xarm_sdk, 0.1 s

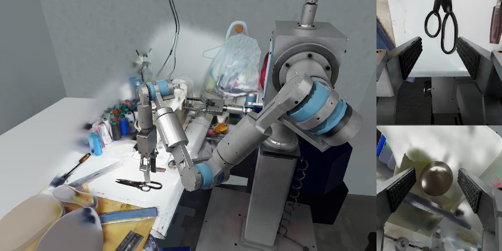R 494 -345 125, 100 -1 0, -1 -87 50, 60. L 474 227 83, 4 -3 -100, 0 -100 3, 49. Camera 123 890 754, 24 -82 -52, -96 -28 -1
right.set_servo_cartesian([493.6, -344.9, 124.6, 89.7, -60.2, 89.7])
right.set_gripper_position(547)
left.set_servo_cartesian([473.9, 227.3, 83.0, 178.4, -2.0, 0.3])
left.set_gripper_position(443)

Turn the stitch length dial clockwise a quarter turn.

right.set_servo_cartesian([493.5, -344.9, 124.6, 90.0, -60.3, 89.5])
right.set_gripper_position(554)
left.set_servo_cartesian([477.1, 226.9, 84.0, 178.4, -2.5, 0.1])
left.set_gripper_position(436)
